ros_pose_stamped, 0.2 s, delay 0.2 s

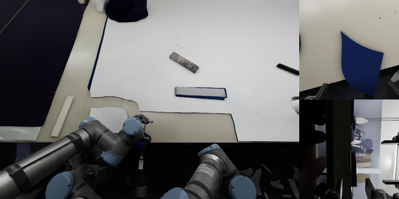R 146 54 4, 100 0 0, 0 0 100, 39. L 231 71 74, -1 0 -100, -25 -97 1, 88. Camera 121 1 875, 42 1 -91, 1 -100 -1
right_pose: {position: {x: 0.1460, y: 0.0542, z: 0.0037}, orientation: {x: 0.499, y: 0.501, z: 0.499, w: 0.502}}
right_gripper: {position: 0.0386}
left_pose: {position: {x: 0.2307, y: 0.0709, z: 0.0745}, orientation: {x: 0.992, y: -0.126, z: -0.006, w: 0.002}}
left_gripper: {position: 0.0876}

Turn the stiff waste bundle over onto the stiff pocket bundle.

right_pose: {position: {x: 0.1874, y: 0.0547, z: 0.0043}, orientation: {x: 0.499, y: 0.500, z: 0.499, w: 0.502}}
right_gripper: {position: 0.0272}
left_pose: {position: {x: 0.3337, y: 0.1749, z: 0.1320}, orientation: {x: 0.984, y: -0.173, z: 0.000, w: 0.037}}
